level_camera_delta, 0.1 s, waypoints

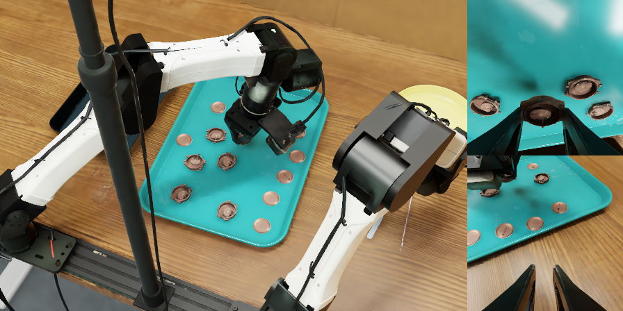R 218 930 665, -61 56 56, 68 2 73, 14. L 19 944 746, -20 97 9, -58 -5 -81, 37. Camera 999, 0 81 59, 100 0 0

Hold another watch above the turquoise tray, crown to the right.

R500501499500500500499 L480481495501453495489
